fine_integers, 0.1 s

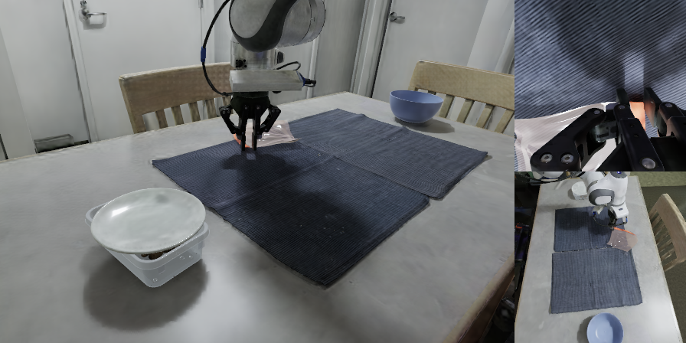R 725 62 20, 0 -1 -100, 45 89 0, 22. Camera 188 513 314, 66 -59 -46, -65 -76 5
72528,6222,1950,7319,30524,-82,2165

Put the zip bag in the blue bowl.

72514,6173,2156,7471,30564,-19,0
